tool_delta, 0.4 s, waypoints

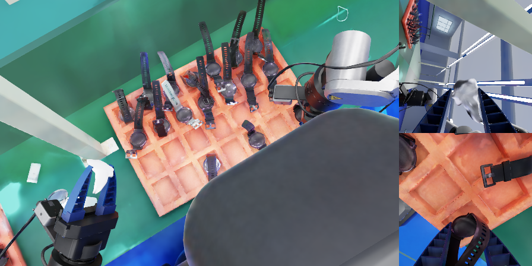R 279 854 248, 0 100 0, 17 0 99, 44. L -170 577 61, 29 -31 90, -48 -87 -14, 44. Camera 897, 0 97 22, 100 0 0

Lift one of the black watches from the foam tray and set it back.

R501501504500500500456 L500500500500500500456
